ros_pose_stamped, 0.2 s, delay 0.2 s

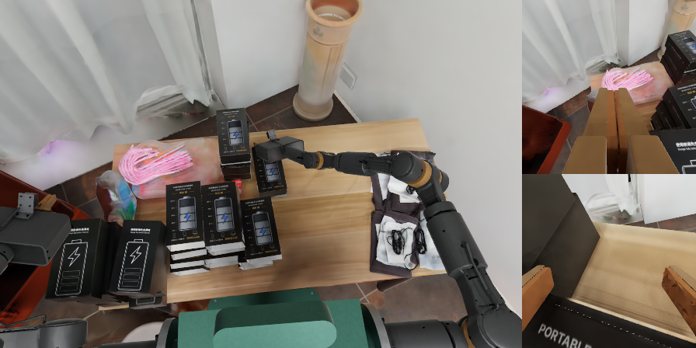R 685 -35 64, 64 45 -63, 37 -89 -26, 61. L 316 428 506, 83 -6 -55, -15 -98 -12, 0. Camera 24 15 1162, 44 -2 -90, -7 -100 -1
right_pose: {position: {x: 0.6853, y: -0.0355, z: 0.0643}, orientation: {x: -0.894, y: -0.121, z: -0.383, w: 0.198}}
right_gripper: {position: 0.0605}
left_pose: {position: {x: 0.3159, y: 0.4283, z: 0.5058}, orientation: {x: -0.874, y: 0.096, z: -0.476, w: 0.015}}
left_gripper: {position: 0.0000}

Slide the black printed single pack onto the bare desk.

right_pose: {position: {x: 0.6806, y: -0.0353, z: 0.0634}, orientation: {x: -0.894, y: -0.131, z: -0.380, w: 0.197}}
right_gripper: {position: 0.0603}
left_pose: {position: {x: 0.3180, y: 0.4260, z: 0.5051}, orientation: {x: -0.876, y: 0.098, z: -0.473, w: 0.016}}
